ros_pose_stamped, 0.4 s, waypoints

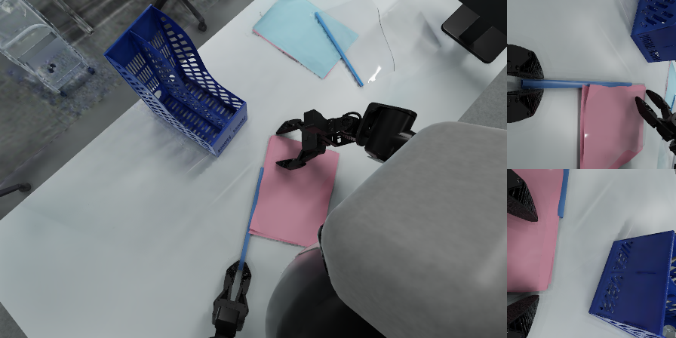R 368 -56 5, 31 70 -64, 90 -44 -5, 92. L 91 181 15, 65 -49 -58, -61 -80 0, 12. Camera 158 112 860, 20 -9 -98, -41 -91 0
right_pose: {position: {x: 0.3676, y: -0.0560, z: 0.0046}, orientation: {x: -0.774, y: -0.471, z: -0.347, w: 0.241}}
right_gripper: {position: 0.0924}
left_pose: {position: {x: 0.0908, y: 0.1809, z: 0.0149}, orientation: {x: 0.843, y: -0.284, z: 0.432, w: 0.146}}
left_gripper: {position: 0.0117}

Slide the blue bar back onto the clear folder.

right_pose: {position: {x: 0.3677, y: -0.0561, z: 0.0047}, orientation: {x: -0.774, y: -0.471, z: -0.347, w: 0.241}}
right_gripper: {position: 0.0923}
left_pose: {position: {x: 0.0999, y: 0.1748, z: 0.0167}, orientation: {x: 0.842, y: -0.283, z: 0.436, w: 0.147}}
left_gripper: {position: 0.0000}
